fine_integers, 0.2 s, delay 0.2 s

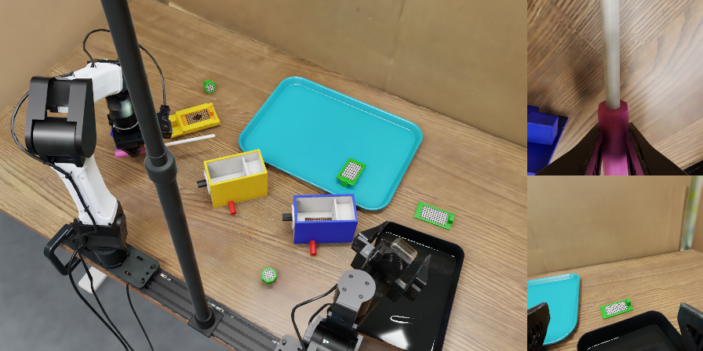R 243 -279 205, 98 -20 -2, -20 -98 -9, 90. L 227 367 76, -4 2 -100, -70 -72 2, 18. Camera -259 -285 1067, 48 29 -83, 51 -86 -1
24341,-27897,20523,21723,-3153,21418,8960,22700,36725,7621,-29106,11776,720,1755

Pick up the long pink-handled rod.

24341,-27897,20527,21713,-3158,21432,8960,22377,33546,7874,-30442,7110,338,0
